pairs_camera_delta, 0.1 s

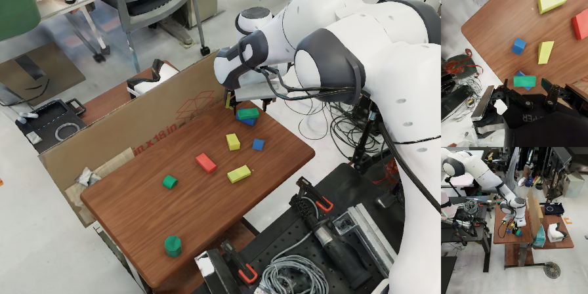R 86 -106 1238, 1 62 78, -99 13 -9, 88. Camera 972, 0 -61 -79

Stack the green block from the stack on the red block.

position x=-2 y=+2 z=+9 rotation rx=+1.1 ry=-0.5 rz=+0.3 grip=+1
